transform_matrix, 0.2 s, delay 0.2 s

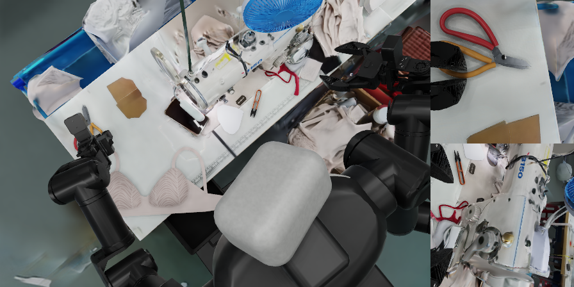R 271 -445 193, 77 29 -57, 36 -93 1, 92. L 563 230 12, 53 -11 -84, -19 -98 0, 11. Camera 156 56 1075, 14 -11 -99, -61 -79 0
right matrix: 0.524 0.363 0.770 0.271 0.215 -0.932 0.293 -0.445 0.824 0.012 -0.566 0.193; gripper: 0.092
left matrix: 0.827 -0.192 0.528 0.563 -0.159 -0.981 -0.107 0.230 0.539 0.005 -0.842 0.012; gripper: 0.011

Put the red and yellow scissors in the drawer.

left matrix: 0.829 -0.192 0.525 0.556 -0.160 -0.981 -0.107 0.230 0.535 0.005 -0.845 0.030; gripper: 0.000
